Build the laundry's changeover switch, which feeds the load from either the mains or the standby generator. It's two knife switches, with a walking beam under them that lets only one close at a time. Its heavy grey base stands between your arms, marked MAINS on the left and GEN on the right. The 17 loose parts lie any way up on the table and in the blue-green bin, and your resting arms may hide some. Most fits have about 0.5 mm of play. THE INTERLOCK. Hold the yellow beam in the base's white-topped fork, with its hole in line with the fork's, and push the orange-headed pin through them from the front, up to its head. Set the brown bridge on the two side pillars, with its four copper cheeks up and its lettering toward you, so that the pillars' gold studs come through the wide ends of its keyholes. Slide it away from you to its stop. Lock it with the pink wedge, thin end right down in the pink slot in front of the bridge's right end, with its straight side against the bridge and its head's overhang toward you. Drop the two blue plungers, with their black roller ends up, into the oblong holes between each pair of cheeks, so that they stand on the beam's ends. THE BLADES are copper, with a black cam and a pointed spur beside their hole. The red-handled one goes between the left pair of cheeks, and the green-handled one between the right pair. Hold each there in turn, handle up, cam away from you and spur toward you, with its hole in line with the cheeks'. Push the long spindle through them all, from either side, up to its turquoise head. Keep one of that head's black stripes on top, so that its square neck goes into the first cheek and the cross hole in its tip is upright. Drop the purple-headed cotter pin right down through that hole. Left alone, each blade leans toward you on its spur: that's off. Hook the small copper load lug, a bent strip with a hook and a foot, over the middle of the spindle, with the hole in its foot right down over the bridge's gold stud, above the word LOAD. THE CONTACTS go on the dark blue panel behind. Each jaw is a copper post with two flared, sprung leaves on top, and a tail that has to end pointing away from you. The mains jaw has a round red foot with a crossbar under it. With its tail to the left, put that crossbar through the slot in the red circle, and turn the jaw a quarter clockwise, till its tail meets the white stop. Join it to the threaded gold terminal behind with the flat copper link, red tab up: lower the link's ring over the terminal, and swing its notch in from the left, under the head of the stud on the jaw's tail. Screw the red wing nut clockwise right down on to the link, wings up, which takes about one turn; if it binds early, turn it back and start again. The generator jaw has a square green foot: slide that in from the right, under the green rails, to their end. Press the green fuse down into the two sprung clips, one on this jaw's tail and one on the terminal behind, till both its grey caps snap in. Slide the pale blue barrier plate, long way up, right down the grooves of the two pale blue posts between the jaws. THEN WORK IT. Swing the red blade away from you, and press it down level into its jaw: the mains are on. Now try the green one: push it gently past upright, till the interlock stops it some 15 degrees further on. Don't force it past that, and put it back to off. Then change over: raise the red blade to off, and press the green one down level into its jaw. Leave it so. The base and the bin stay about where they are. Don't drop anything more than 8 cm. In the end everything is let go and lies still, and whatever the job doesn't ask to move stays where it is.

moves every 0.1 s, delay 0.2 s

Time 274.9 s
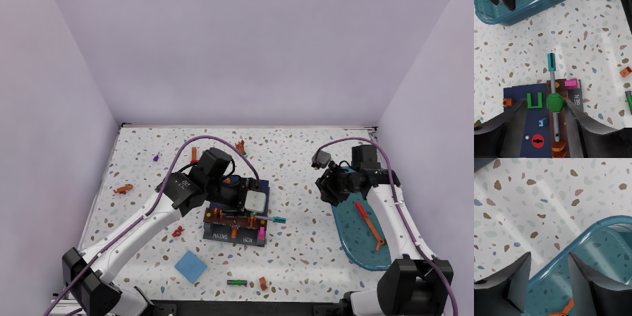C556 R573709362461582542565492576043 L512682337582557501482529406044

R542515500489517493500 L464512515491483509500
R545517498488517493500 L462518518489480510500
R546519495488518493500 L461524518487478511500
R544517494489517493500 L462527516486478511500
R545518492488517493500 L459530515485477511500
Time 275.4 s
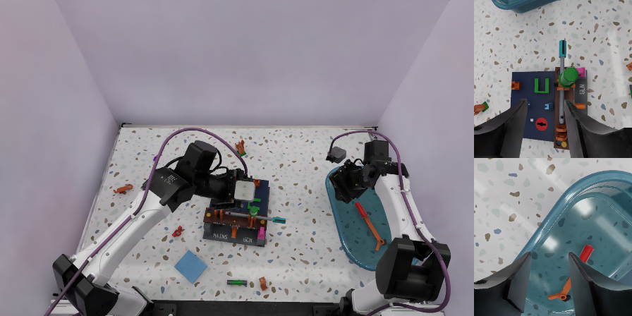C556 R587715364474588539578496562043 L504679343581557511493528404044

R546518491488517493500 L458533513484476511500
R544516491488516493500 L459532511485477510500
R544521490489517494500 L457532511485475510500
R543524490489516495500 L455532512485474509500
R536522490491514496500 L460529510486476508500
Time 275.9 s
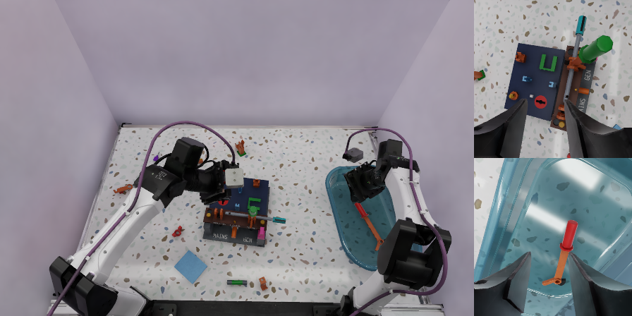C556 R603721363485594532588498547043 L494684349575562523512521403044

R527526493492510497500 L456529511486474508500
R516530495494506497500 L454530512486472508500
R509532496495503498500 L447531512485469508500
R505534493494502498500 L444532512485468507500
R503528490494502499500 L444532510485467507500
